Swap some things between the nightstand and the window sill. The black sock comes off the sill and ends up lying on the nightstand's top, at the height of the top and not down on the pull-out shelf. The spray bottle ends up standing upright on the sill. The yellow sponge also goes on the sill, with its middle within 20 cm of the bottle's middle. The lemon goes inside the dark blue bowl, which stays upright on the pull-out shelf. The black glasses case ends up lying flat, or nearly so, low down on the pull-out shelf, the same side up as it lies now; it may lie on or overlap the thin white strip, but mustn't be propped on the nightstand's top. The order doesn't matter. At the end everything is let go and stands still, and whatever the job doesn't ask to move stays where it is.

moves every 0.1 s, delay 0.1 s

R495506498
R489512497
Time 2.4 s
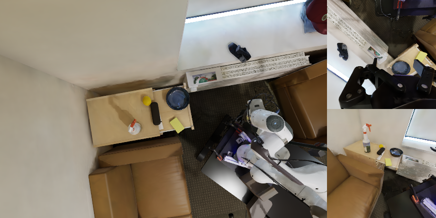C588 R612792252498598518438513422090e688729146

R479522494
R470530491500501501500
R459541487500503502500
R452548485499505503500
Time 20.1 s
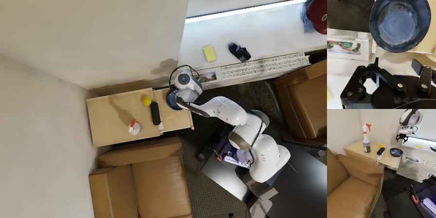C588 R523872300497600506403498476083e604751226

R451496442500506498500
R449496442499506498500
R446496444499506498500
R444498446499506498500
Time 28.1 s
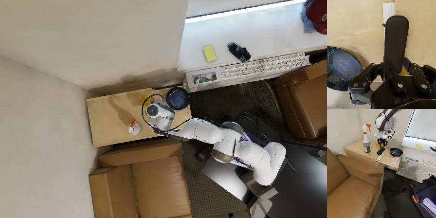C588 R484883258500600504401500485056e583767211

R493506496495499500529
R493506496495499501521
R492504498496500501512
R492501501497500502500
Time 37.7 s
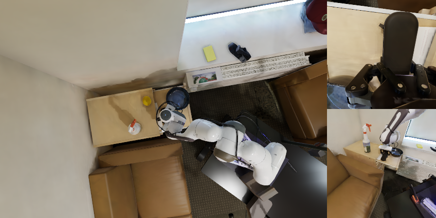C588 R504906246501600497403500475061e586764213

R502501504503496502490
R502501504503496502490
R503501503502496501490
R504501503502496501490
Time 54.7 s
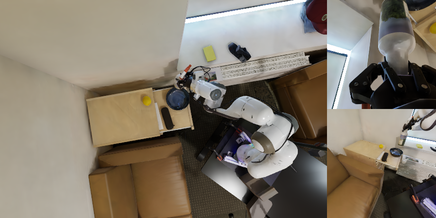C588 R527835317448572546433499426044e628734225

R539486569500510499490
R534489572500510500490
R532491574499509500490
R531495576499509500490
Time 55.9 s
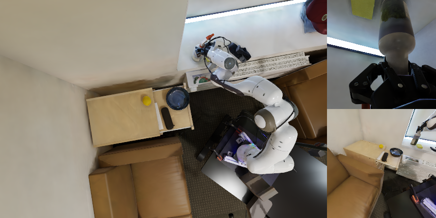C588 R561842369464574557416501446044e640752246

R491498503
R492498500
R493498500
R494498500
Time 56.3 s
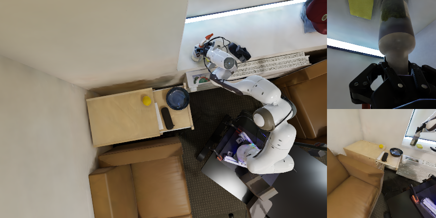C588 R560843371463573557416500446044e640755247

R494498500
R495498500
R496498500
R497498500
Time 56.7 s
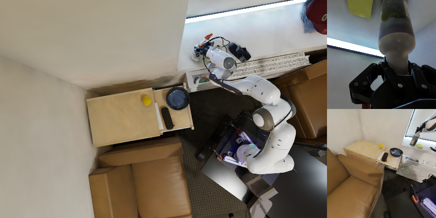C588 R559843371462573557417500444044e639755247

R498498500
hold
hold
hold
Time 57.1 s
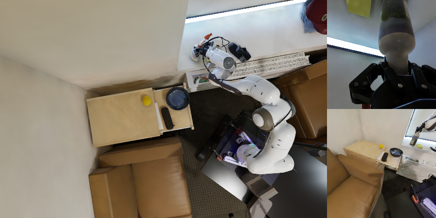C588 R558843371461573557417500444044e639755247

hold
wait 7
R501500499500500500532
R501500499500500500532
R501500499500500500532
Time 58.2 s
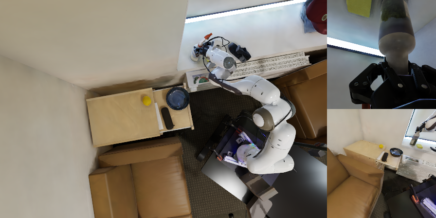C588 R558843371461573557417500444047e639755247

R501501499500500500525
R501503498500500499516
R501503498500500499507
R501503498
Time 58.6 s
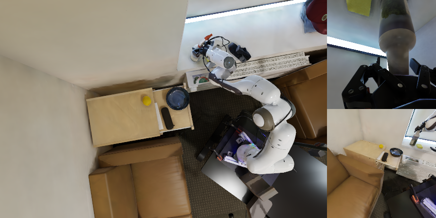C588 R558842371461572557417500444076e639755247

R501503498
R501503498
R501503498
R501503498
R501502499
hold
R504494494
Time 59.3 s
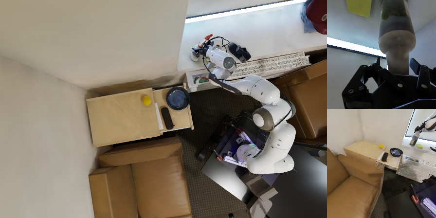C588 R558843371462573557417500444076e639755247

R508488488
R515476478
R522466468
R542463462499501500513
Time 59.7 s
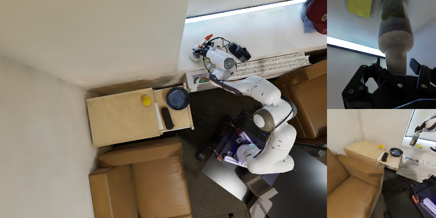C588 R559841369462572557417501444076e641752245

R558464458499501501513
R575480465498501501511
R586496474
R588512485497497499500
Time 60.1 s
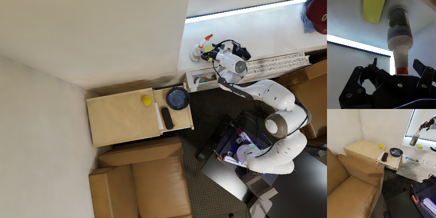C588 R575833362463573558417501445089e651741239

R584520494496494498500
R578524502494491497500
R573525509493488496500
R569525515492486496500
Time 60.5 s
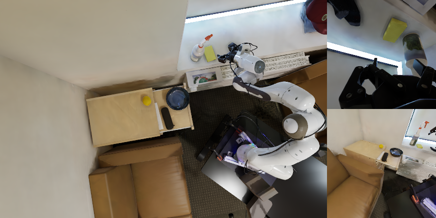C588 R604841359465578552419503441089e670741236

R567523521492485497500
R567521526493486497500
R568520528493486498500
R563518528493487499500
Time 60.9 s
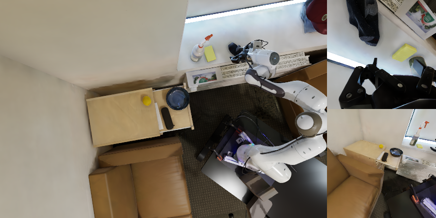C588 R628852360468587538428504430089e686749236

R558515527494488500500
R546510525496492501500
R538507523498494503500
R522501519500497504500
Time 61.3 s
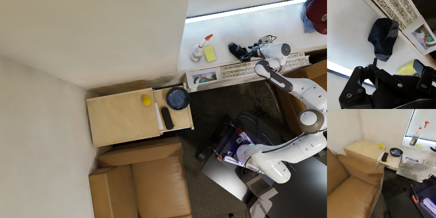C588 R648860364469591527437501422089e693759238

R511496515501499504500
R504492512501500504500
R501490510501500504500
R501489510501500503500
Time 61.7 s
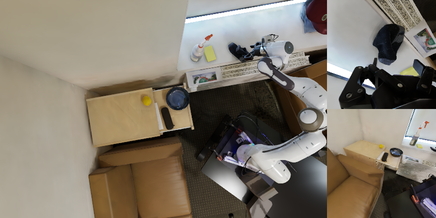C588 R650862365468591526438501421089e694762239

R501489510501500503500
R502491508501500503500
R501495506
R501499503
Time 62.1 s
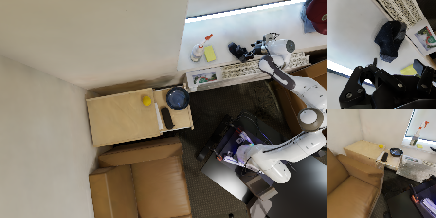C588 R650859367466590527438501421089e694763240

hold
hold
hold
hold
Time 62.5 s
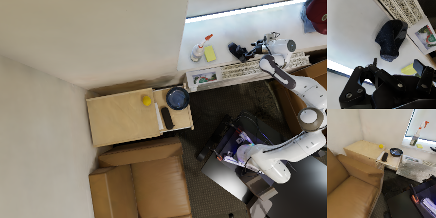C588 R651859368465590527438500421089e695764240

R500498499
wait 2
R501500498
R501500498
R501500498
R501500498
R501500498
R501500498
R501500498
R501500498
R501500498
R496512502500501499500
R490524507500502499500
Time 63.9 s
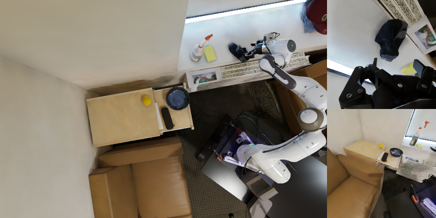C588 R650859368464589527438499421089e694765240

R484540513500504499500
R477552521501506500500
R474558526501507501500
R474559530501506501500
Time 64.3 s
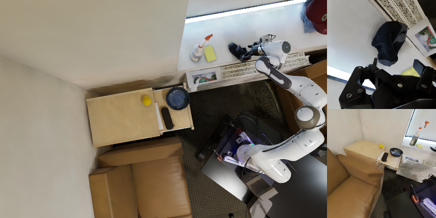C588 R647868368466590526438499422089e692767243

R479553531502505501500
R483546530502505500500
R488536527502504500500
R492529523502504500500
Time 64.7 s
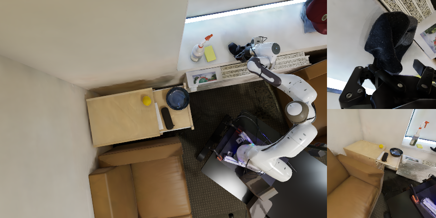C588 R641881372466590527436499423089e687776249

R495522518501503500500
R497518514501503500500
R498514511
R498512509
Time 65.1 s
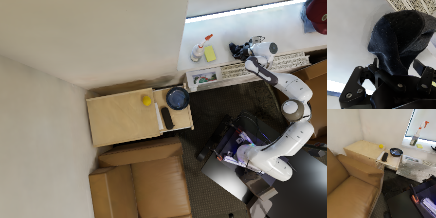C588 R640885375466590528435498424089e684780251

R498510509
R498508508
R498508508501502499460
R499507507501502499460
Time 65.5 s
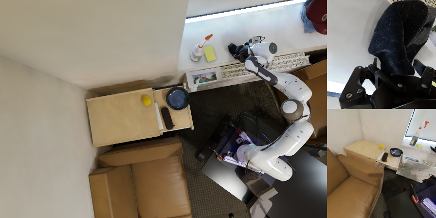C588 R639885375465590528435498424088e684781251

R499507507501502499460
R499507506501502499460
R499508505501502499460
R500508504501502499460
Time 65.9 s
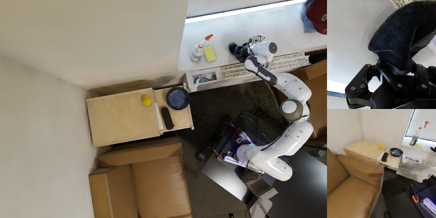C588 R639885376466590528435499424063e684781251

R500507504501501499460
R500507502500501500460
R500507501
R500507501
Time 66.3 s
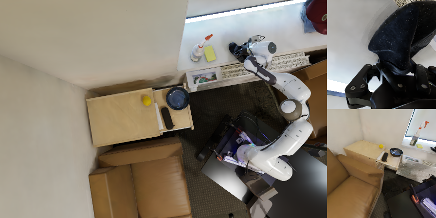C588 R639885377467590529434500425063e683782252

R500507500
R500507500
R500502500
R500497500
R500486500
R500476499
R500467499
R500460497
R499466495
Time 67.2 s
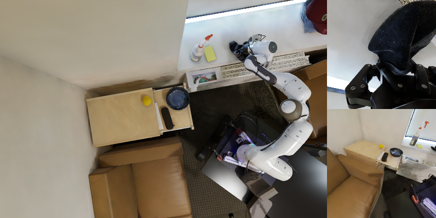C588 R639882379467589531433501426063e683781252

R500475491
R499485488497499501490
R498490486497499501490
R498492486497499501490
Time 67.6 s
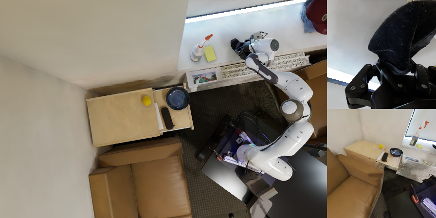C588 R640877380468589532433503426063e682778251

R498491486497499501490
R499491488497499501490
R500492490
R500494494
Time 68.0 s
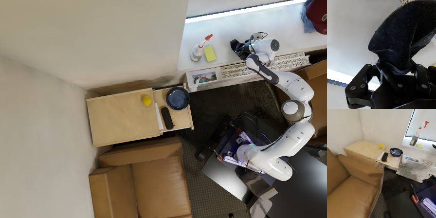C588 R639875378467590530433500425063e683776250

R500498497
hold
R499502501
R499502502
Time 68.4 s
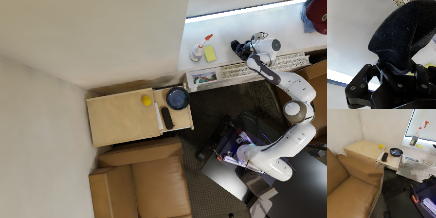C588 R639874376467590529434500425063e684774250

R500501503
R500501503
R500501504
R500501504
R500501504
R500501504
R500501504
R500501503
R500501503
R499501503
R499502502
